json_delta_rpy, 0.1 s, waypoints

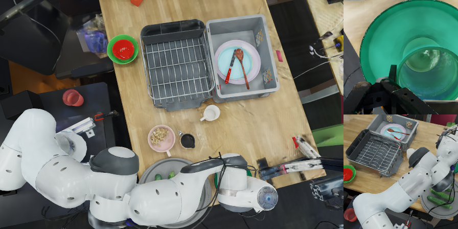R 702 -277 82, 0 2 -100, 35 94 2, 77. Camera 442 -86 1114, 3 15 -99, 98 -18 0

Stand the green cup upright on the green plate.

{"arm": {"position": {"x": 5.5, "y": -3.4, "z": -3.9}, "rotation": {"roll": -1.1, "pitch": 0.6, "yaw": -0.1}, "grip": 0.42}}
